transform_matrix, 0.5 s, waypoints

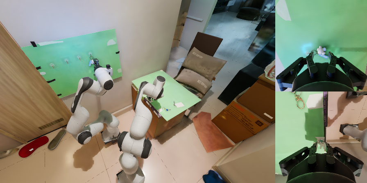R 441 138 650, 0 26 -97, -100 3 1, 30. L 60 459 996, -1 100 -6, -16 -6 -99, 58. Camera -40 -421 1512, 35 60 -72, 86 -50 0
right matrix: -0.033 -0.999 -0.001 0.441 -0.966 0.031 0.255 0.138 -0.255 0.009 -0.967 0.650; gripper: 0.030
left matrix: 0.987 -0.161 -0.011 0.060 0.002 -0.057 0.998 0.459 -0.162 -0.985 -0.056 0.996; gripper: 0.058

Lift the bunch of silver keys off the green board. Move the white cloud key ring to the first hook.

right matrix: -0.035 -0.999 0.009 0.439 -0.966 0.036 0.257 0.143 -0.257 0.000 -0.966 0.628; gripper: 0.022
left matrix: 0.988 -0.155 -0.003 0.064 -0.005 -0.054 0.999 0.488 -0.155 -0.986 -0.054 0.995
